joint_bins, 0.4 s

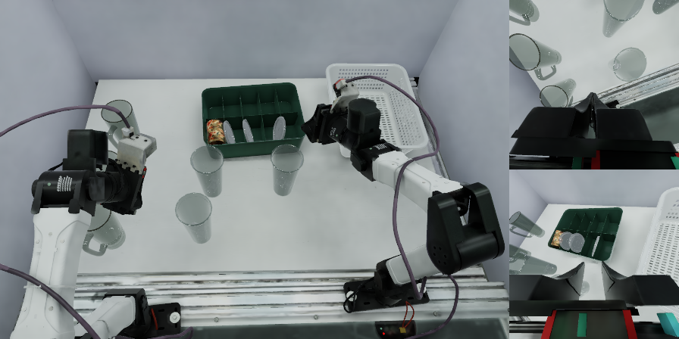R joints 12 81 48 14 -13 13, 414 -173 183, 86 40 -33, 31 -91 -29, 36. L joints -6 59 72 -71 13 19, 206 257 231, 47 -28 -83, -48 -88 3, 1. Camera -181 50 928, 53 -7 -84, -12 -99 1

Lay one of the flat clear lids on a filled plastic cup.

137 173 185 95 159 149 102 84 174 169 113 110 104 5
